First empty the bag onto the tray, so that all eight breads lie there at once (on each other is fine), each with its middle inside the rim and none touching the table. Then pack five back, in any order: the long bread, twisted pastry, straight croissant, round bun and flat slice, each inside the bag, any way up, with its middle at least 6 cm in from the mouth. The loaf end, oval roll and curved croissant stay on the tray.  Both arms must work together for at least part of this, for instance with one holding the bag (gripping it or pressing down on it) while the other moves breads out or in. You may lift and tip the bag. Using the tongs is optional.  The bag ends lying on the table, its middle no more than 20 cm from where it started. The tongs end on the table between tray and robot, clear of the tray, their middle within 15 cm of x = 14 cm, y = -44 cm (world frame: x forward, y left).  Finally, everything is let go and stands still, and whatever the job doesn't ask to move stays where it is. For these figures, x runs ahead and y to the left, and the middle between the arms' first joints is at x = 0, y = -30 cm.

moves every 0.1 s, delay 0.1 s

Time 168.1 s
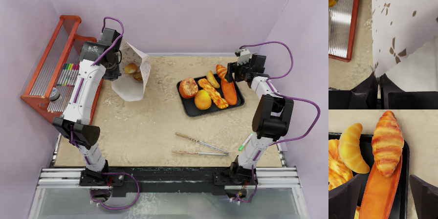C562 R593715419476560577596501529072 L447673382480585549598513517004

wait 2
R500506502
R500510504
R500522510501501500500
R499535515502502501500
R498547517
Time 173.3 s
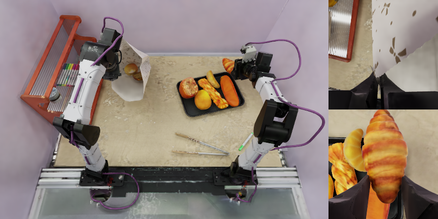C562 R595706416477556580596501527043 L447673382480585549598513517004

R500504500
R500505500
R500505500
R492501492
R484496484498501501490
R474490475499501502490
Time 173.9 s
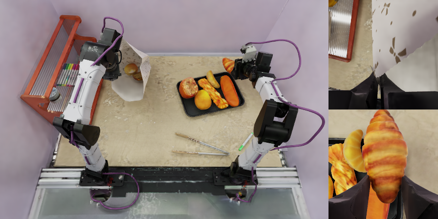C562 R595708416478556580596501526043 L447673382480585549598513517004

R467480468500501503490
R461469465502501503490
R470471473502502503490
R472478471500502503490
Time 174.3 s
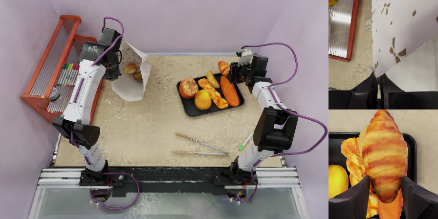C562 R586701408476554581596502527043 L447673382480585549598513517004

R472486469498503504490
R468490463496503504490
R472490468497502503490
R473485469498503503490
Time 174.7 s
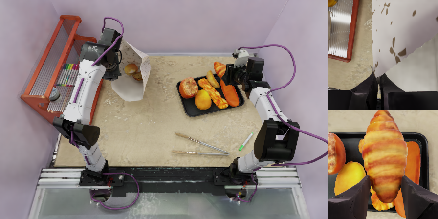C562 R577697401474553581596505527043 L447673382480585549598513517004

R473486468497504503490
R469489463496504504490
R474491468496503503490
R475491469496503503490
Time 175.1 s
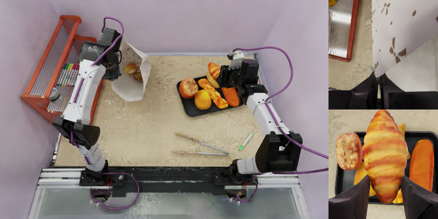C562 R567691394473551581596508527043 L447673382480585549598513517004

R476492469495504502490
R470492465495504503490
R476493469496504502490
R478492470496505502490
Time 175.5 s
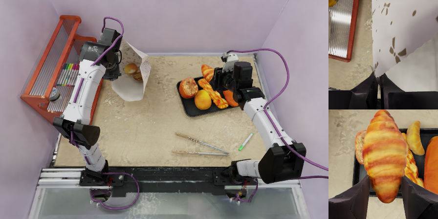C562 R558687387471551581596511528043 L447673382480585549598513517004

R479493470495506502490
R472493467494505502490
R478492472496504502490
R480485473497505502490
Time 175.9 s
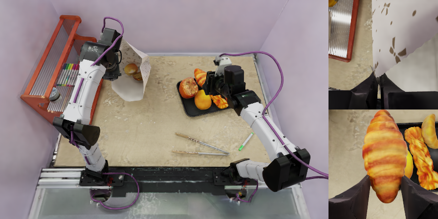C562 R548686379470554578595514527043 L447673382480585549598513517004

R480480475498506502490
R474475472499506502490
R479478476500505502490
R482479476499506502490
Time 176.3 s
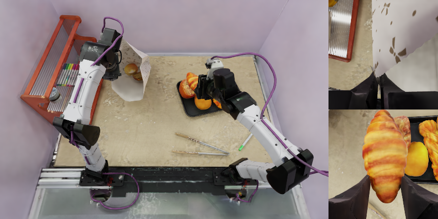C562 R538682372468555577595516527043 L447673382480585549598513517004

R484480476499508502490
R478477473499507502490
R481481477499506502490
R483485478498507501490
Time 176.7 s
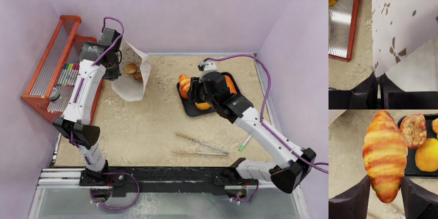C562 R529676365467554577594520527043 L447673382480585549598513517004

R483488479497508500490
R477488475497507500490
R482489479497506500490
R485488480498507500490
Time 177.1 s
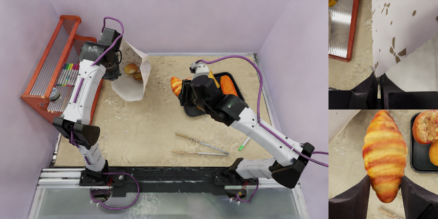C562 R519672358466555576594523526043 L447673382480585549598513517004

R485488481498508500490
R478485476498507500490
R483489479498506500490
R485489481498507499490
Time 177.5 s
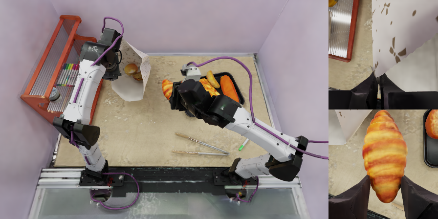C562 R510667352465555575593526524043 L447673382480585549598513517004

R486490482499508498490
R478486478499507499490
R484490481499506499490
R485493485499507498490
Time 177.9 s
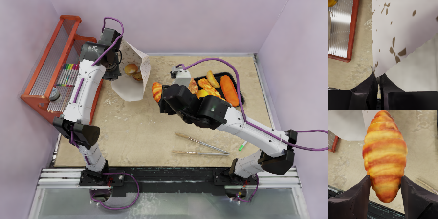C562 R499664345464556575593529523043 L447673382480585549598513517004

R485493487500507497490
R475490485500506498490
R482494487500505497490
R483498492500506496490
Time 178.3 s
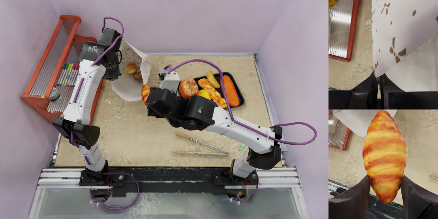C562 R489661341464557574592532521042 L447673382480585549598513517004

R482500496500506496490
R477498496501505497490
R476508504501504496490
R480517512501504495490
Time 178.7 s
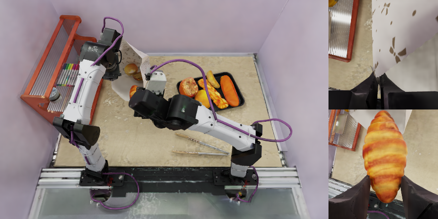C562 R478660341464557574592534519042 L447673382480585549598513517004

R491514514501504495490
R495516521502504496490
R498516530502503498490
R498516533503503499490
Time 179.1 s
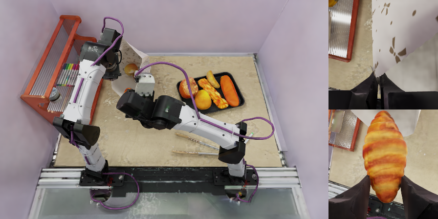C562 R473666345467559574593532516042 L447673382480585549598513517004

R495523534502501498490
R492522528502500498490
R490521525502499498490
R492520520502499497490
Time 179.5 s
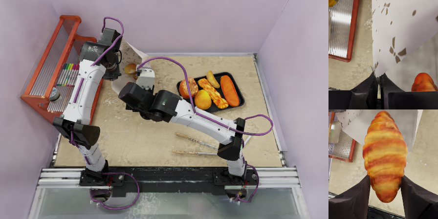C562 R471672355468558575593533514042 L447673382480585549598513517004

R494519517501498496490
R496516514501499496490
R498514512501499496490
R499513510501499496490
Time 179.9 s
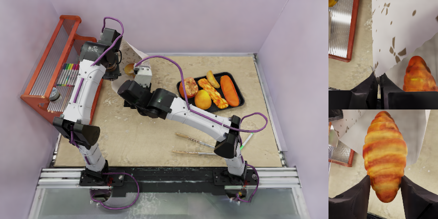C562 R469676360468558575593533515042 L447673382480585549598513517004

R500512509501499496490
R501512509501500496490
R502513509501500496490
R502515509501500495490
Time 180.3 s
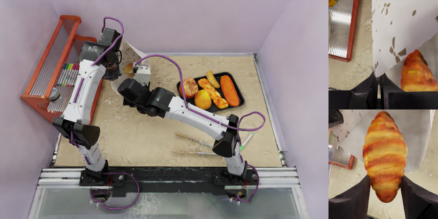C562 R468677362467557575593534516042 L447673382480585549598513517004

R503513506501500495516
R503510504501500495516
R504509502500500496516
R504509502500500495500
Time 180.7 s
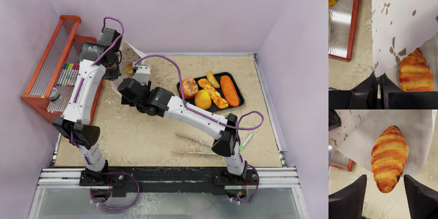C562 R467678363466557575593534516057 L447673382480585549598513517004

R505509501500500495500
R505510501500500495500
R506508501500500495500
R505507501500501496500
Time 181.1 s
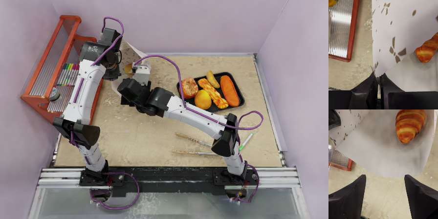C562 R467680363467558575593532516057 L447673382480585549598513517004

R504504501500501497500
R504503501
R504502501
R504500501
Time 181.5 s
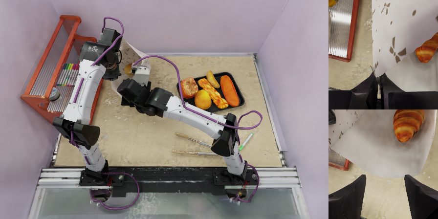C562 R468681363468558574594530516057 L447673382480585549598513517004

R503498501
R502498501
R500498500
R500497500
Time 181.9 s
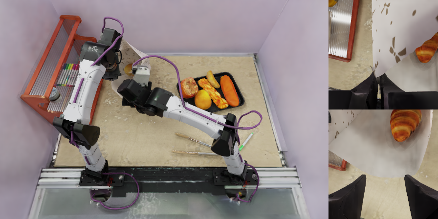C562 R468681363469559575594529516057 L447673382480585549598513517004

R499497500
R499497500
R499497500
R499497500
R499497500
R500495497
R501492495
R506484486
R510476479
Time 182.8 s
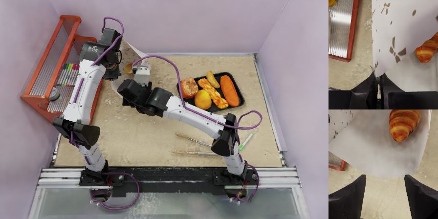C562 R469681363470559575595528515057 L447673382480585549598513517004

R524476478
R536474477501500503500
R538474480502500504500
R540481490503500505509
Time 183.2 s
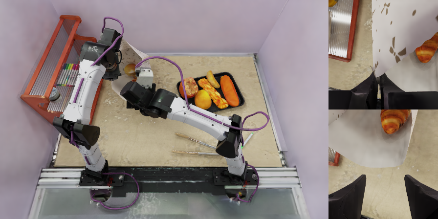C562 R478679358472561574596525515057 L447673382480585549598513517004

R537493500503500505509
R539508506502500503506
R528505508502500503500
R525501507502498505506
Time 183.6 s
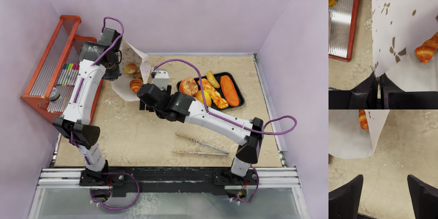C562 R491682359476561576597523512066 L447673382480585549598513517004

R524500505503496506506
R533505504502496505500
R526500504502496505500
R523499505503496505500
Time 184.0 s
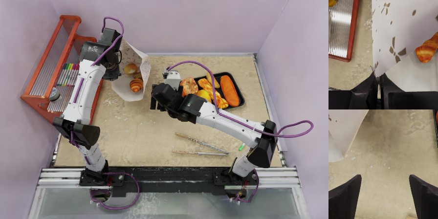C562 R503685362477560577597523511071 L447673382480585549598513517004

R523502505503495504500
R531510505502495502500
R524505504501496502500
R523502504502495502500
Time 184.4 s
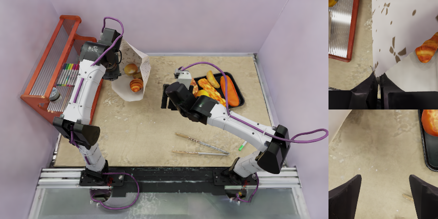C562 R513689365479560577597521510071 L447673382480585549598513517004

R523503505503494502500
R532511505502494500500
R525507504502495501500
R522504504503494501500
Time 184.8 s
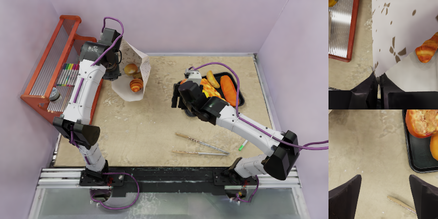C562 R524692367481561577598518510071 L447673382480585549598513517004

R522505505503494500500
R530510507503494499500
R524506506503495500500
R522506505503494500500
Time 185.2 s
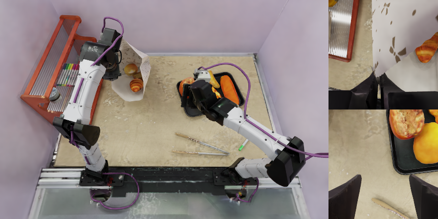C562 R535696370484561577598515509071 L447673382480585549598513517004

R521506505504493500500
R529510507504493499500
R523507506503494500500
R520505506504493500500
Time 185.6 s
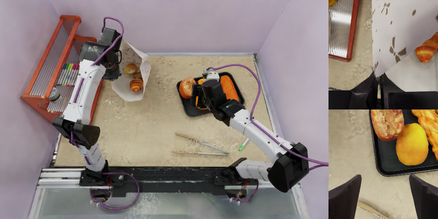C562 R546700372486562578599511509071 L447673382480585549598513517004

R519505507504492501500
R528510508504493500500
R522507506504494500500
R519506507505493500500
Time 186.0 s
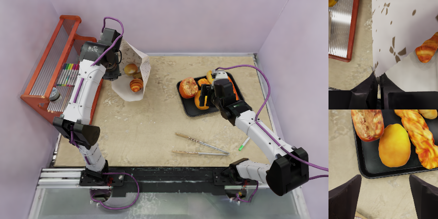C562 R558703375489562577599508507071 L447673382480585549598513517004

R518505508505491500500
R526508510505492500500
R521505508505493501500
R518506508505492501500
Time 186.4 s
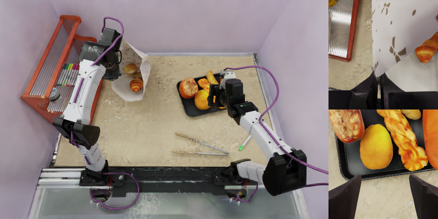C562 R568707377491562578600506507071 L447673382480585549598513517004

R518508509505491501500
R525511511505492500500
R520511510504493500500
R517513510504491500500
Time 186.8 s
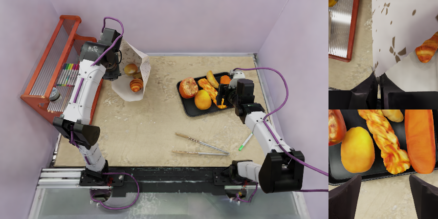C562 R579709380492561579600504507071 L447673382480585549598513517004

R517512511504491500500
R524514512504492500500
R520512510504493500500
R513510509504491500500
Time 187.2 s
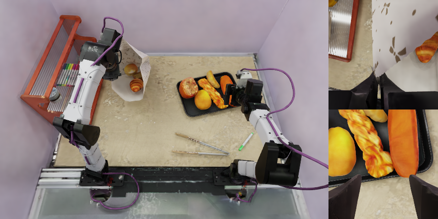C562 R589714382493562578600502507071 L447673382480585549598513517004

R507507508505491500500
R507506508505492500500
R506505507505493500500
R504503506505493501500
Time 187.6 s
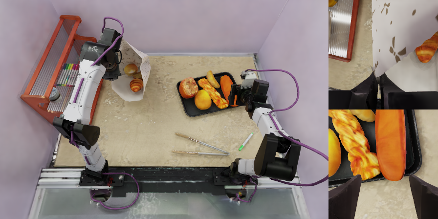C562 R595716384493561579600501509071 L447673382480585549598513517004

R501503506504493501500
R500502505504493501500
R498502505504493501500
R499500506504494502500
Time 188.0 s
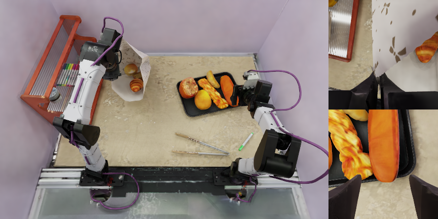C562 R598718385492561579599500510071 L447673382480585549598513517004

R500499506505494502500
R498499506504494502500
R495496506505494501500
R492494506505494501500
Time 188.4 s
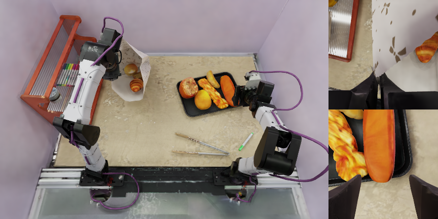C562 R600719385492562578599500510071 L447673382480585549598513517004

R491493506505494502500
R491493506505495502500
R491493506505495502500
R492494505504495502500
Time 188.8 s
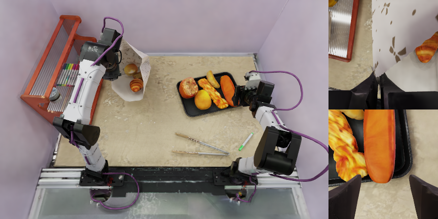C562 R599718385491560579599500512071 L447673382480585549598513517004

R494497503503496501500
R495499501502498501500
R498500500
R499502498
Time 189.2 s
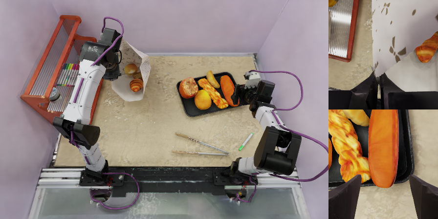C562 R598717387488557581599500515071 L447673382480585549598513517004

R500504497
R499504496
R499504497
R500502498
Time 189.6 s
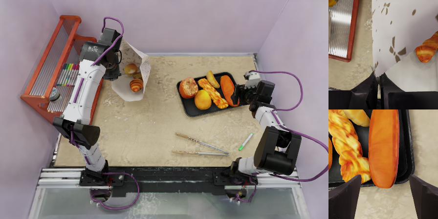C562 R598718386487557581599501515071 L447673382480585549598513517004

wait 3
R501504501499500501500
R500509503499500502500
R499521507498500505500
R496533512498500509500
R495539514498499510500
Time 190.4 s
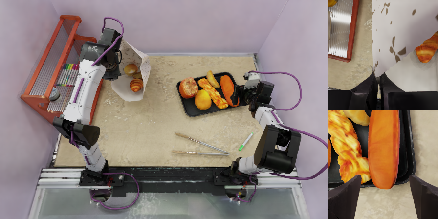C562 R598722388486558580599503515071 L447673382480585549598513517004

R495537514499499510500
R497526515502499508500
R498518515503500506500
R499514513503500504500
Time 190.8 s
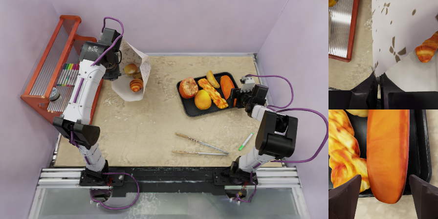C562 R596734390481560578598511515071 L447673382480585549598513517004

R499513512503500502500
R499510509
R498508506
R498505503501500502460
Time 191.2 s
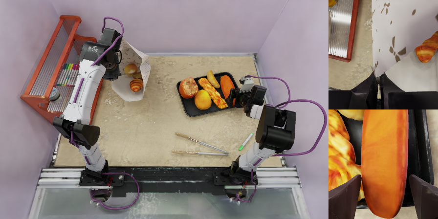C562 R597737393481558579598511515071 L447673382480585549598513517004

R498504502500500502460
R498504501500500502460
R498505501499500502460
R499505501499500502460
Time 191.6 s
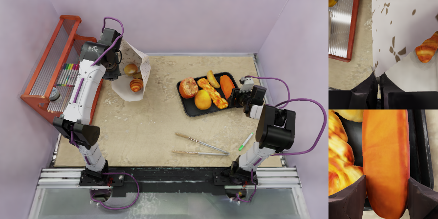C562 R597737393481557580598511515053 L447673382480585549598513517004

R498504501499500502460
R499501500
R499498500
R501491499
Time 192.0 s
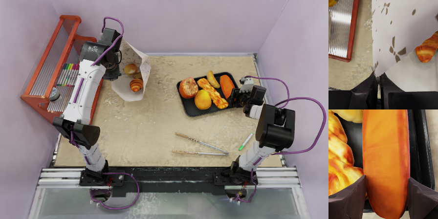C562 R597737394481557580598512515053 L447673382480585549598513517004

R502484500
R504477497
R505470494
R507465485
